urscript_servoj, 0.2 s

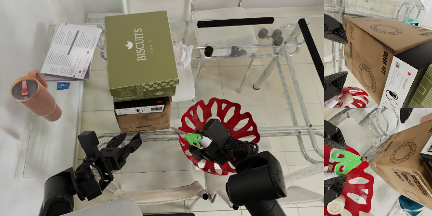R joints 5 -42 -4 -143 -5 77 50, 399 -237 178, 46 41 -79, 72 -69 6, 55. L joints 5 12 -18 -132 63 50 41, 429 -6 174, 73 -43 -53, -17 -87 47, 58. Camera 144 -103 1053, 40 -2 -92, -4 -100 0
servoj([0.0788, -0.7415, -0.0634, -2.5020, -0.0929, 1.3468, 0.8756]) # right
rq_move(105) # right
servoj([0.0948, 0.2054, -0.3089, -2.3079, 1.1035, 0.8795, 0.7189]) # left
rq_move(94) # left

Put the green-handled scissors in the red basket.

servoj([0.1201, -0.7437, -0.1197, -2.4953, -0.0708, 1.3651, 0.8608]) # right
rq_move(150) # right
servoj([0.0365, 0.1966, -0.3639, -2.2557, 1.1626, 0.8615, 0.7951]) # left
rq_move(106) # left
